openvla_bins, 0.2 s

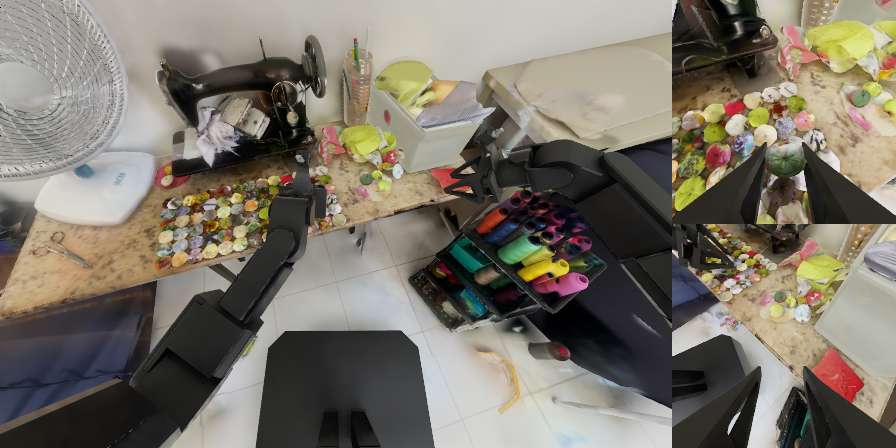R 266 -95 515, -63 4 77, 48 -76 44, 48. L -63 -76 565, 10 -34 94, 99 9 -7, 38. Base. Camera 500, 0 -50 -87

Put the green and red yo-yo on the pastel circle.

128 128 128 128 128 128 125 149 125 129 128 138 143 23 128 128 128
